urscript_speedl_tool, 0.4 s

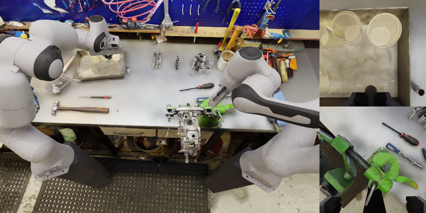R 283 756 434, -3 100 0, 72 2 69, 78. L -312 942 826, -2 100 2, 99 1 11, 12. Camera 1077, 1 89 45, 100 -1 0

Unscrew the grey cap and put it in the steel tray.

speedl(in_tool([0.000, 0.000, 0.000, 0.00, 0.00, 0.00]), a=5) # right
rq_move(1) # right
speedl(in_tool([0.000, -0.001, 0.001, 0.01, -0.01, -0.01]), a=5) # left
rq_move(255) # left
